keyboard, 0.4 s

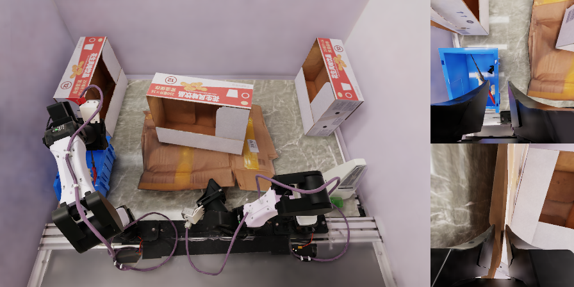R 12 876 336, -50 31 81, -18 -95 25, 24. L -373 761 440, 1 81 58, 100 -1 0, 40. Camera 943, 3 86 50, 100 -4 0

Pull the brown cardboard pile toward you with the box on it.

R> d3 s23 x24
